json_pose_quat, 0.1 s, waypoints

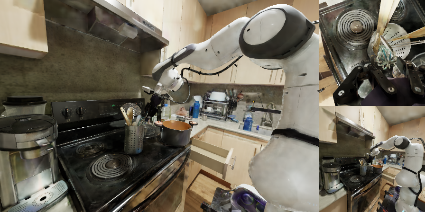R 131 617 768, -37 29 -88, 49 87 8, 54. Camera -376 149 967, 80 58 -17, 59 -80 6
{"arm": {"position": [0.131, 0.617, 0.768], "rotation": [0.220, -0.240, -0.940, -0.100], "gripper": 0.054}}

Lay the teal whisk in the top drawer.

{"arm": {"position": [0.127, 0.627, 0.753], "rotation": [0.218, -0.243, -0.939, -0.108]}}
